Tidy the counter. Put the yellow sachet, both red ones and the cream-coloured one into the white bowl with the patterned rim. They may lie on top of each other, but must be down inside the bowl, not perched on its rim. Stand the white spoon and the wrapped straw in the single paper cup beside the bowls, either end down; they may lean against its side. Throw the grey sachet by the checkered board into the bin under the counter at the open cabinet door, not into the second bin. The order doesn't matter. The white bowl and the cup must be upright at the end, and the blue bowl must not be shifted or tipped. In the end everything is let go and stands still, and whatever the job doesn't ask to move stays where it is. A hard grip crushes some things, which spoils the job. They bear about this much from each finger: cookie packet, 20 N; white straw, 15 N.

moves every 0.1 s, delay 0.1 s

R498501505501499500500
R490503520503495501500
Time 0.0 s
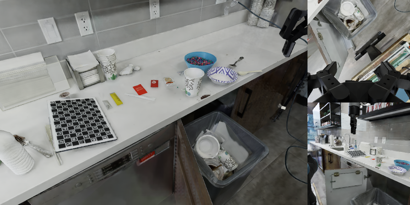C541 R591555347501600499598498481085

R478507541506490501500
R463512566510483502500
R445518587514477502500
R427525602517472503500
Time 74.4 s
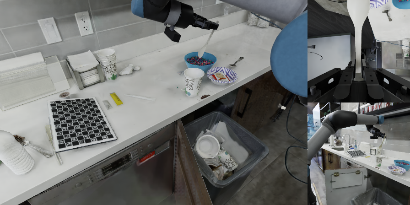C541 R556557421591535524474500597011

R498498499
hold
hold
hold
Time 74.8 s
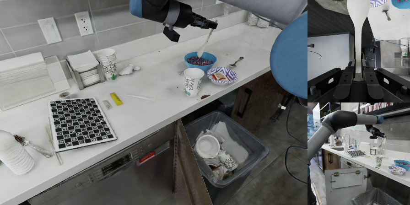C541 R555556420591534525473500596011

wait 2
R497512502
R490544506
R483584508
R479621507
R483605504
R486611499
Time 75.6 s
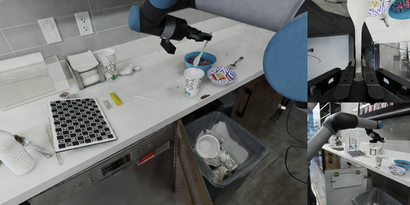C541 R551575423590534526473500596011

R491592496
R494568496
R497545496
R499526497
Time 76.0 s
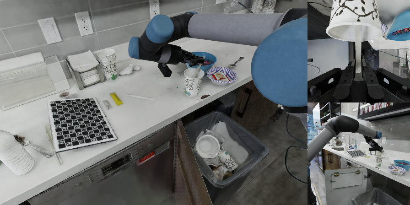C541 R549595422590534526473500596011

R500514498
R500508498
R500505498
R500504499
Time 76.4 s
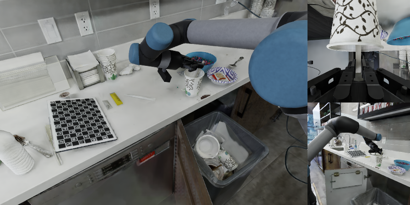C541 R549598422590534526473500596011

R500502499
hold
hold
hold
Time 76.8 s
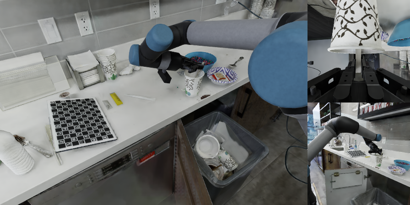C541 R549599421591534525473501596011

hold
R500499500500500500523
R500498500500500500523
R500498500500500500523
R500498500500500500523
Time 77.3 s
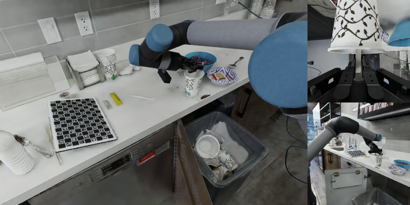C541 R549599421591534525473501596019

R497493500501500500514
R494488499
R491484498
R490484498
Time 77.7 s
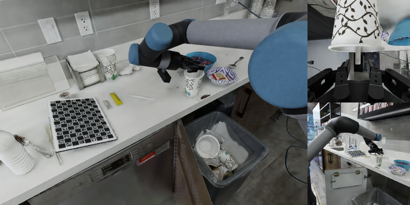C541 R549597421591534525473500596034

R492488498
R495493499
R497496499
R498499500
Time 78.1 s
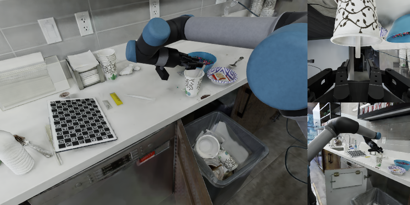C541 R547594421591534525473500596034

hold
hold
hold
R496499497501502503500
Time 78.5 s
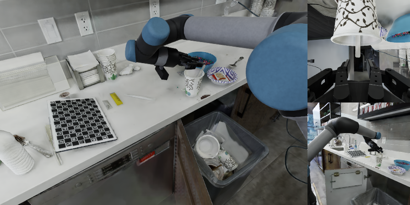C541 R546594421591534525473500596034

R487497489503508512500
R471494478505515523500
R453491468507522535500
R436487462508526543500
R428484461507526544500
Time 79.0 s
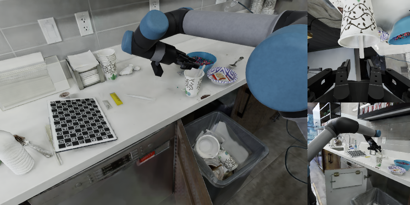C541 R541593416586547517484493598034

R435484468506522538500
R452487478504515527500
R470491487502509517500
R484495493501504509500
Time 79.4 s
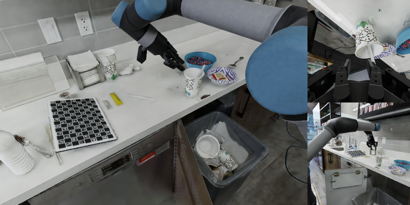C541 R526590408570572506506486599034

R492498497501502504500
R496498499
R498498500
hold
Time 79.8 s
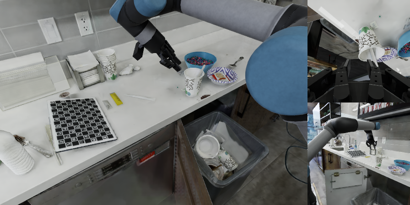C541 R523589407566575504510486599034

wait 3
R499503500500500502500
R492512501500502506500
R483526502501505512500
R471540504501508520500
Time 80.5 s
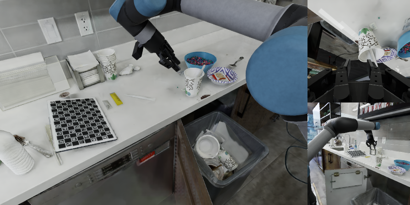C541 R521590407564577504511485598034

R460551506501511527500
R449558508501512533500
R441560510501513538500
R437557512502512540500
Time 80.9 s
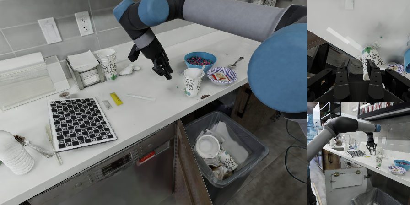C541 R513601409548588501521488597034

R437550512502510540500
R441540512502508537500
R450530510502506531500
R462520507501504524500
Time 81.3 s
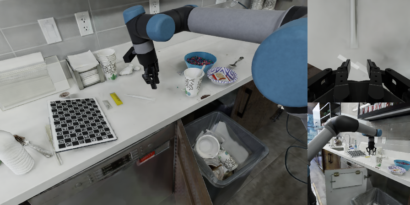C541 R498614411517598500533495594034

R476512505501503516500
R487506503500501509500
R494502501500501505500
hold
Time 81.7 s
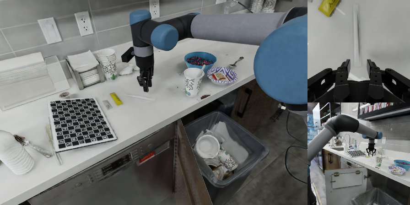C541 R490618413501600500536499593034

hold
hold
R502500500
hold
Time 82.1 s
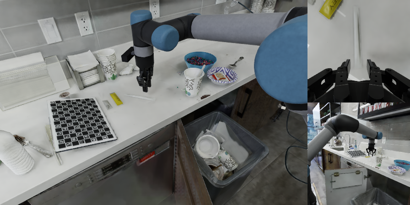C541 R489618413500600500536500593034

hold
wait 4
R501506499
R503511498500498500500
R504517497
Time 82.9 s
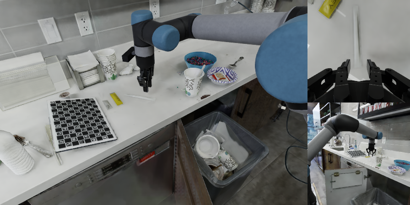C541 R490618413500600500536500593034

R506520497
R506522496500497500500
R507523496
R505519497
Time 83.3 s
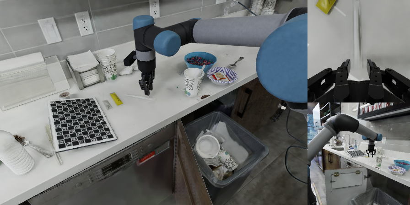C541 R491623412500600500535500594034

R504519498
R502518499
R501516499
R501515500
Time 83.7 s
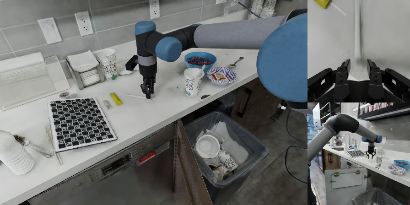C541 R492627412500600500533500594034

R500513500
R500511500
R500510500
R500508500
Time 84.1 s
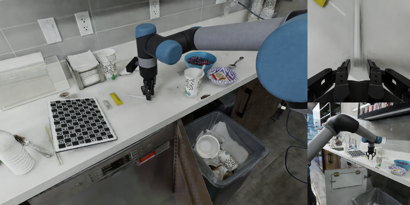C541 R492629412499600501533500594034

R500508499
R500507499
R501507499
R500506500
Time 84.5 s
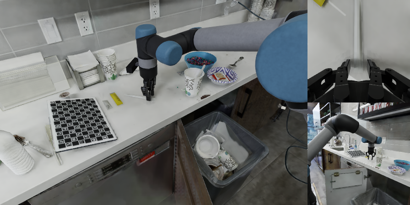C541 R492630412499600501533500594034

R500505500500499499486
R500505500500499499486
R500505500500499499486
R500504500
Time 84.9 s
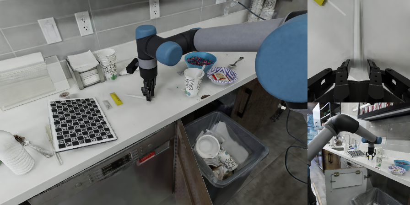C541 R492630412500600501533500594021

R500503500
hold
hold
hold
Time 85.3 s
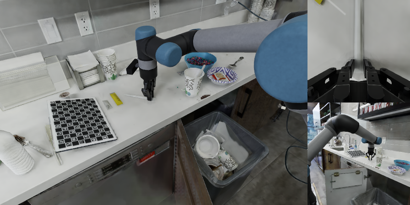C541 R492631412500600501532499595020

R500499500
R500497500
R500492501
R500486502
R501481503
R501476504
R502473505
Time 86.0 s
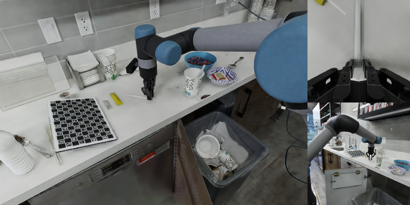C541 R492629412501600500532500595020

R502471506
R502469506
R502470506
R502475505
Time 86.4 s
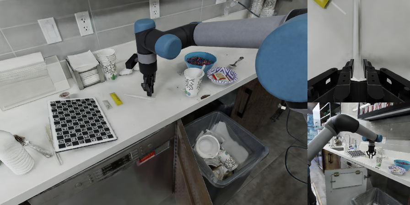C541 R493625413501600500532500595020

R502481504
R502486503
R501489502
R501491501
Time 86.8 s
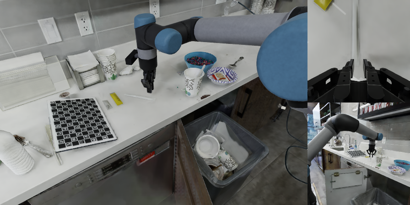C541 R493620414501600500532500595020

R500494500
R500497500
hold
hold
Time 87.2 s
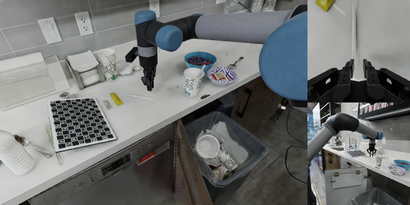C541 R493618414500600501532499595020

R500503499
R500503499
R500503499
R500503499
R500502499
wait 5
R500506498499500500509
R501511495499500500509
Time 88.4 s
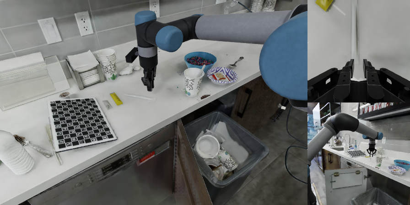C541 R493619414500600501533499595020

R502516493499500500509
R503520491499500500509
R504521490
R503521492
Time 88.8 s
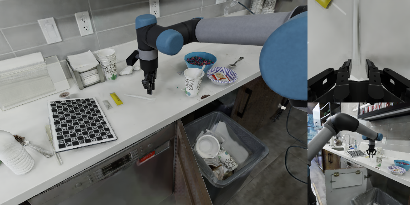C541 R494623412500600499533500595029

R502522495
R501521497
R500518498
R500516499
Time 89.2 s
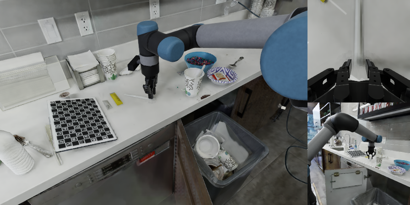C541 R494628411500600500533500595029

R499513499
R499511499
R500509499
R500507500
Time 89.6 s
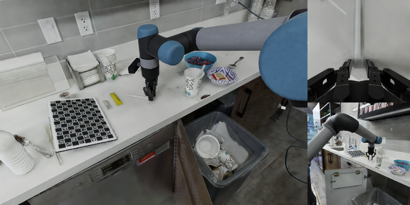C541 R494630411500600500533500595029

R500506500
R500505500
R500505500
R500504500
R500503500500500500491
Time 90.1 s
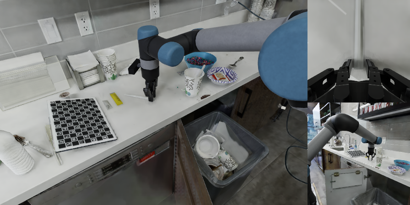C541 R494631411500600500533500595029

R500502500500500500491
R500502500500500500491
hold
R500500498
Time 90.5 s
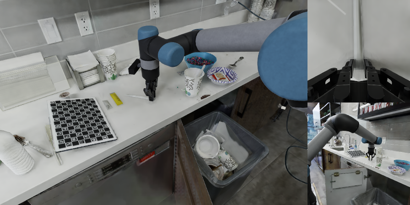C541 R494631411500600500533500594020

R501500498
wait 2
R501498499
R501497499
R501491500
R501485501
R502480503
R502475504
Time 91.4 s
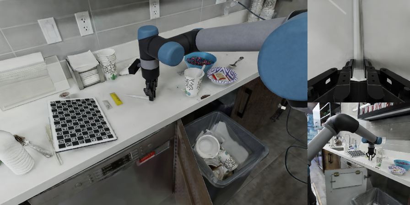C541 R495630411500600499533500594020

R502471506
R502469506
R502468507
R502468507
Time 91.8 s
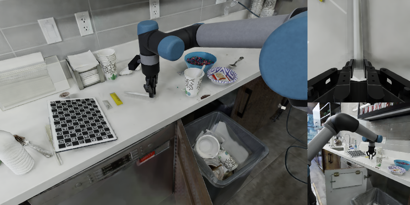C541 R495625412501600499533501594020

R501474505
R501480504
R501485503
R501488502
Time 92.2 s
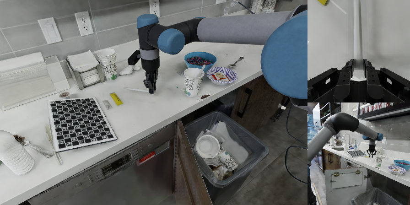C541 R495621413501600499533501594020

R500490502
R500491502
R500494501
R500496501
